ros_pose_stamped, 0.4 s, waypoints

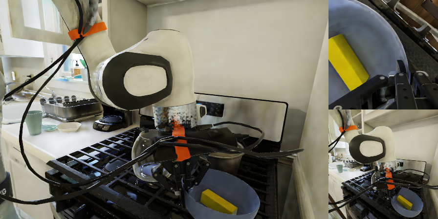R 247 -334 113, 6 -15 -99, -62 77 -15, 6. Camera -78 -452 390, 85 47 -22, 49 -87 4
pose: {position: {x: 0.2466, y: -0.3337, z: 0.1135}, orientation: {x: -0.329, y: 0.941, z: -0.080, w: 0.005}}
gripper: {position: 0.0056}

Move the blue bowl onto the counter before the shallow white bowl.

pose: {position: {x: 0.2481, y: -0.3364, z: 0.1762}, orientation: {x: -0.314, y: 0.944, z: -0.095, w: 0.029}}
gripper: {position: 0.0003}
